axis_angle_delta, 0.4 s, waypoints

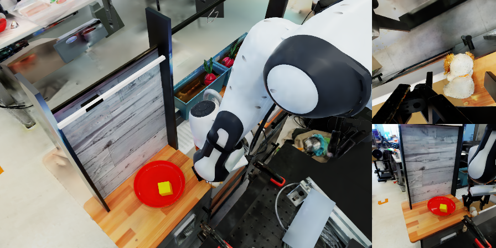R 460 -50 41, -17 -8 -98, 36 92 -13, 68. Camera 219 348 916, 43 -44 -79, -72 -70 0

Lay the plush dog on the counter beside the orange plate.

position: 0.6 -0.1 -1.8; rotation: 0.17 -0.98 0.04 1.2; gripper: 6.8
